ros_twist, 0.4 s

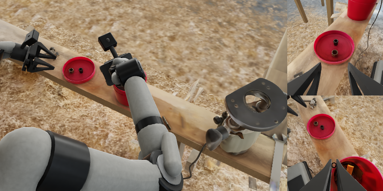R 519 21 134, 33 62 -71, 88 -47 0, 8. L 499 262 59, 44 -77 -47, -87 -50 1, 47. Camera -14 -384 921, 51 27 -82, 47 -88 0

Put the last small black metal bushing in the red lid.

right_twist: {linear: {x: 0.023, y: 0.134, z: -0.058}, angular: {x: -0.02, y: 0.02, z: 0.13}}
right_gripper: {position: 0.000}
left_twist: {linear: {x: 0.000, y: 0.000, z: 0.000}, angular: {x: 0.00, y: 0.00, z: 0.00}}
left_gripper: {position: 0.049}
